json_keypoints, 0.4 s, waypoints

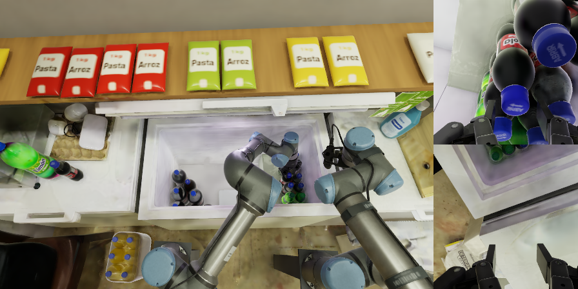R 351 -393 685, -10 -32 -94, 96 -29 0, 46. L 489 -288 205, -37 -17 -91, 41 -91 0, 46. Camera 66 84 1634, 39 5 -92, 5 -100 -3
{"right": {"points": [362.6, -355.5, 798.2, 319.6, -383.9, 684.9, 382.7, -403.1, 684.9]}, "left": {"points": [534.2, -268.0, 314.1, 503.1, -318.2, 204.5, 475.9, -258.1, 204.6]}}

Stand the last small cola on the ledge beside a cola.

{"right": {"points": [362.5, -355.4, 798.2, 319.2, -383.8, 684.9, 382.8, -403.1, 685.0]}, "left": {"points": [538.5, -266.5, 356.4, 507.5, -316.6, 246.8, 480.3, -256.8, 246.9]}}
